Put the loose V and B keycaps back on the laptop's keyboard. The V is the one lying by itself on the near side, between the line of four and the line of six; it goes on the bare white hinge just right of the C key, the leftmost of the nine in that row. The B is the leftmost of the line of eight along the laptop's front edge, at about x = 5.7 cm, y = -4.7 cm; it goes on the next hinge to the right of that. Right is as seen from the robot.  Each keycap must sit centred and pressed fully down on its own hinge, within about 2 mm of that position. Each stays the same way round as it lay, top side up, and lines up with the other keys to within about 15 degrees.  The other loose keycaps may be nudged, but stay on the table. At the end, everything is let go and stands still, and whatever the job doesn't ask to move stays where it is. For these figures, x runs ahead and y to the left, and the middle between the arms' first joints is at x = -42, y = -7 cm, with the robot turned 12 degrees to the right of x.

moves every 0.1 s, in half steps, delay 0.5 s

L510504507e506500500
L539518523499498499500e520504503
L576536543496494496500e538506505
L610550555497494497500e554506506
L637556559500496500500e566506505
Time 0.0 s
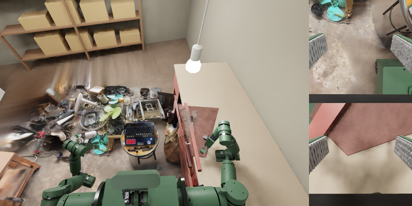C551 R585754345499600501572501569087e621730326 L370777358500595531600499504086e367762300

L656558560503498503500e575502505
L669550556510500504500e579498504
L673538546516502504500e579494501
L667524536518506504500e572490499
L651510526518508502500e564490499
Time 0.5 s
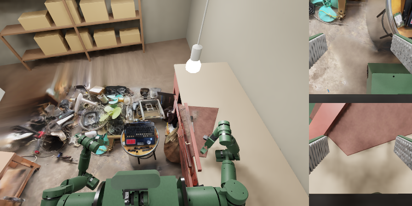C551 R585754345499600501572501569086e621730326 L389786369500595530600497508086e376762301

L614502517517506500500e548490498
L568500506510506502500e528494497
L523500500e510498499
L506498500
hold
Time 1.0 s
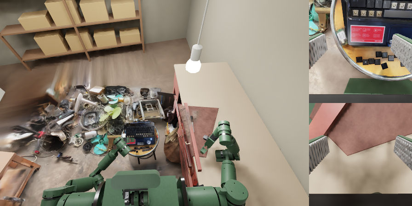C551 R585754345499600501572501569086e621730326 L435796383498591542600500507086e395761302

hold
hold
hold
L500516497494496497500e501498501
L502552487479486496500e508490511
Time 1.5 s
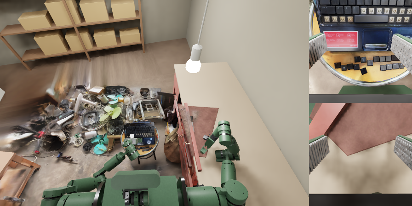C551 R585754345499600501572501569086e621730326 L447796384498588548600500504086e402760302

L503588469462474493500e518478521
L508602448451464490500e521472524
L515594432449462488500e522470526
L521568432458468491500e518474521
L515538452472480494500e513482513
L506512483489494497500e506492506
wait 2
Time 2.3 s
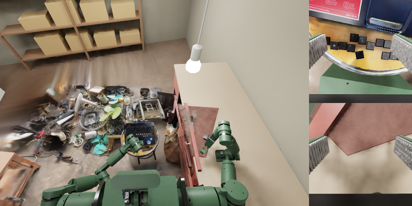C551 R585754345499600501572501569086e621730326 L449816375498599517596498527086e405755306

hold
hold
L501502499500500500460
L501502499500500500460
L500504500500500500460
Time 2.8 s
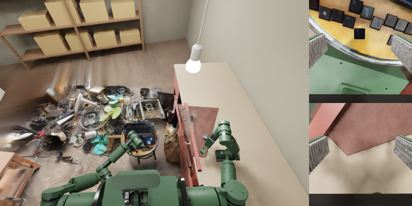C551 R585754345499600501572501569086e621730326 L451823366500600499592500539086e407752308

L500506500500500500465
L500504500500500500484
L500504500
L500506500e487498510
L500506500e486498508
L497504500
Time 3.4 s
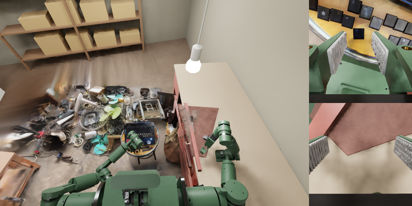C551 R585754345499600501572501569086e621730326 L451824366501600499592500539031e407752308

L499504499
L500506500
L500506500
L500506500
L500506500
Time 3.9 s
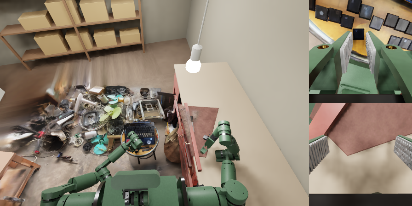C551 R585754345499600501572501569086e621730326 L451825366501600499592500539020e406752309

hold
Le493498507
Le493498507
hold
hold
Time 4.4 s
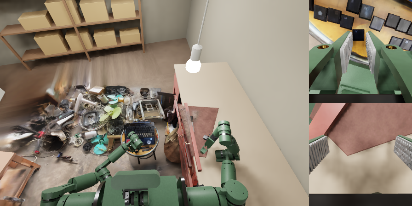C551 R585754345499600501572501569086e621730326 L451826366501600499592500539020e405752309

hold
L499500499
L499498499
L500500500500500500495
L500502500500500500495
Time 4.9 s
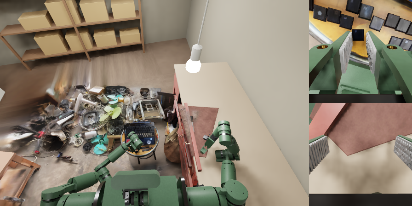C551 R585754345499600501572501569086e621730326 L452826366501600500592500539020e404752310

L500500500501500501495
L501500499500500500495
L501502499500498500495
L500500500500500500495
L500500500500500500509
hold
L500496500
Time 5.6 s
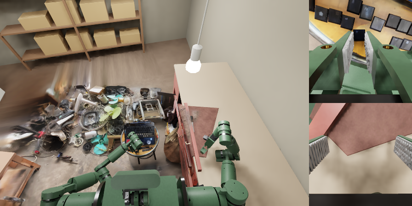C551 R585754345499600501572501569086e621730326 L451826366500600500592500539016e404752310

L500492500
L500486503
L500480506
L501480507
L500480508
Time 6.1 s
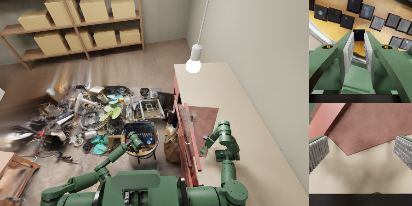C551 R585754345499600501572501569086e621730326 L451826366500600500592500539015e404752310

L498480510
L500480511e494484520
L500480511e494482520
L497482514
L500490508
